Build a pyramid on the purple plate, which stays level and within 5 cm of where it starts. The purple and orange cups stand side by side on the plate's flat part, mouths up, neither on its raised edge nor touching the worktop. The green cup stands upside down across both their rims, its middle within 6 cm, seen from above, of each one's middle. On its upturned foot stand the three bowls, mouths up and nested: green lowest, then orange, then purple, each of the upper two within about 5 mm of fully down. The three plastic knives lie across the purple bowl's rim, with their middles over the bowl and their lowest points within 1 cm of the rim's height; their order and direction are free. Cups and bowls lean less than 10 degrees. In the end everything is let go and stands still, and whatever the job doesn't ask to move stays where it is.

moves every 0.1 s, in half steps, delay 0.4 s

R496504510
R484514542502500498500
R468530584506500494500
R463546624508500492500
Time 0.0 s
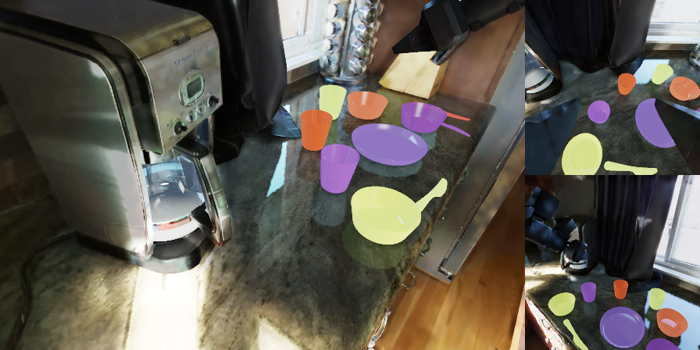C537 R566533383442563552566499575087

R467566656510500492500
R479588680510500490500
R501606694512500490500
R523620694512498490500
R543626682512498490500
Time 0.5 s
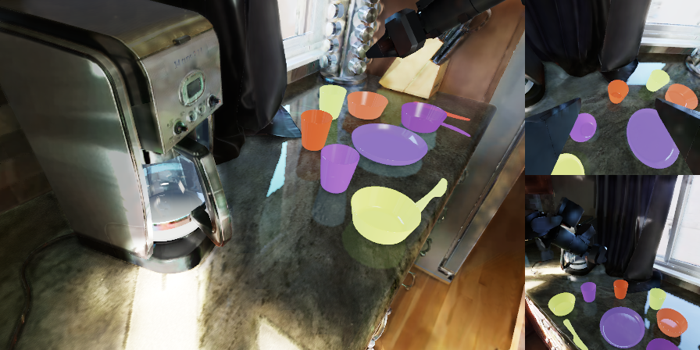C537 R560541402445564554566493575087

R555624658510500490500
R561610626510500492500
R555590592508500494500
R534554554504500496500
R514520522
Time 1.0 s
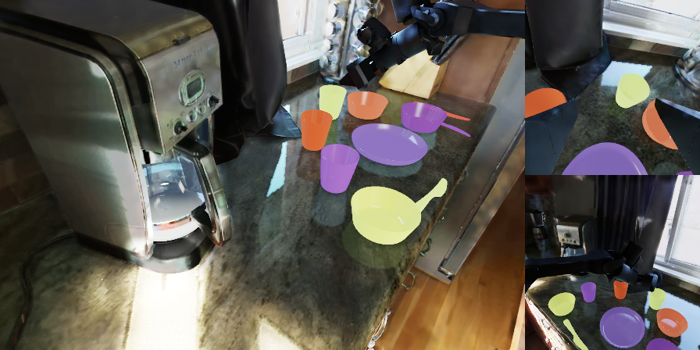C537 R564571448451564559565482574087

R500500504
hold
hold
hold
hold
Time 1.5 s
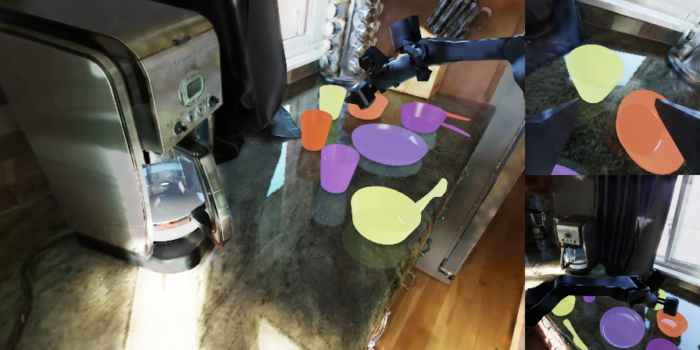C537 R573587465453563561564477573087

R504504500500498500460
R508510498500498500460
R510518500500500498460
R506518504500500500475
R504516504
R502516502
R504516502
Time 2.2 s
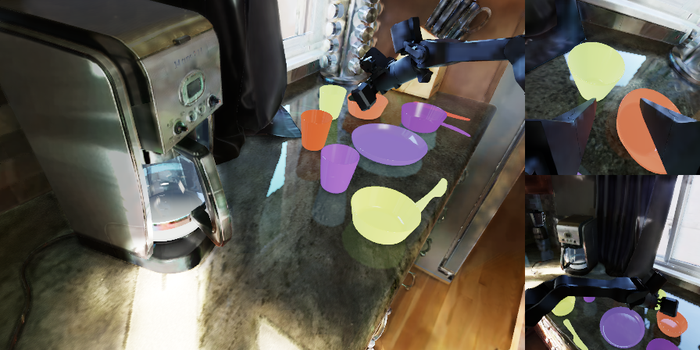C537 R574588464452563561563477574040

R502514502
R502514502
R502512502
R502512502
R502510502
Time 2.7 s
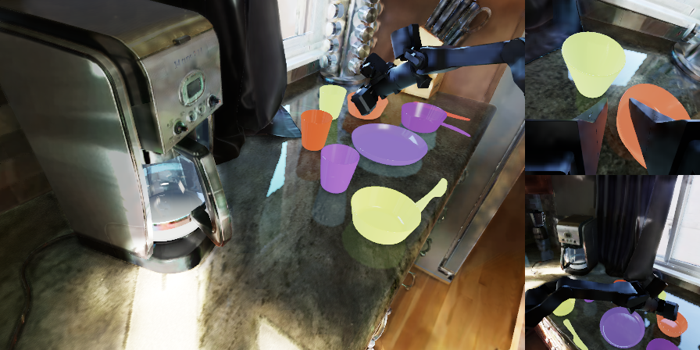C537 R575591465452563561563477574025

R500510502
R502510502
R502510502
R502510502
R502512502
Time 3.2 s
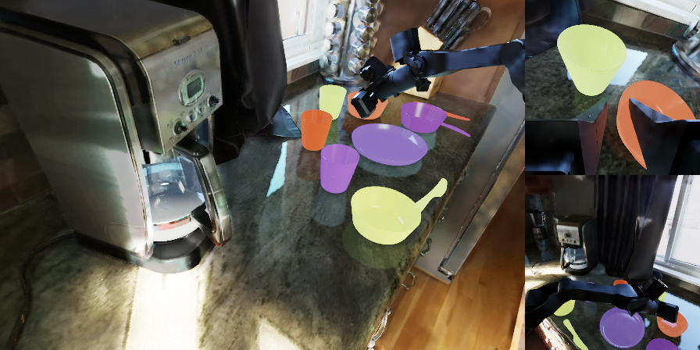C537 R575593465452563561563477574025

R504512502
R502512502
R502510502
R502504500
R500500500
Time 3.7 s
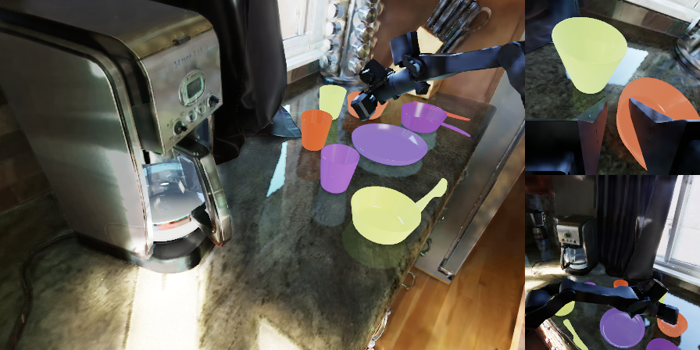C537 R575596466452563561563477574025

R500504500
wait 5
R500500500500500498492
R500500500500500498492
R500502500500500500487
R500500500500500500491
R502500500500500500492
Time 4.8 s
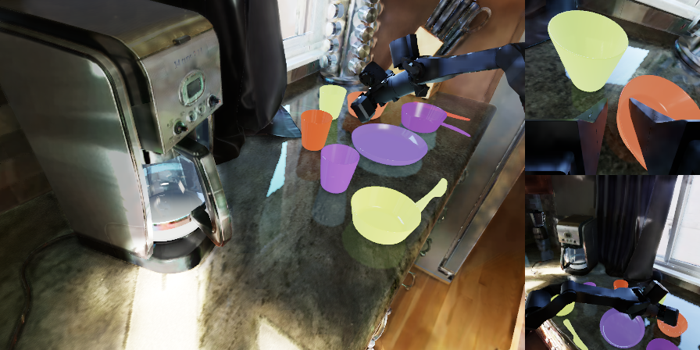C537 R576597466452563561563477574023

hold
hold
hold
hold
hold
